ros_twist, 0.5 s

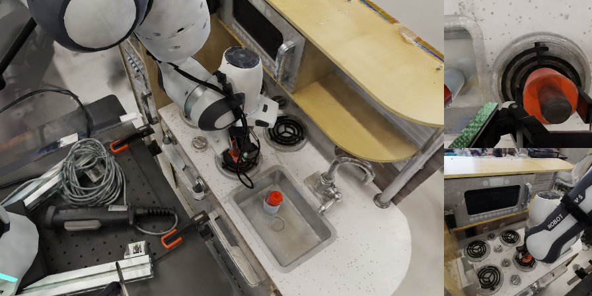R 555 50 51, -1 0 -100, -1 100 0, 57. Camera 266 -373 883, 26 46 -85, 87 -50 0

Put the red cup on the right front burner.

twist: {linear: {x: -0.001, y: -0.001, z: 0.001}, angular: {x: 0.00, y: 0.00, z: 0.00}}
gripper: {position: 0.023}
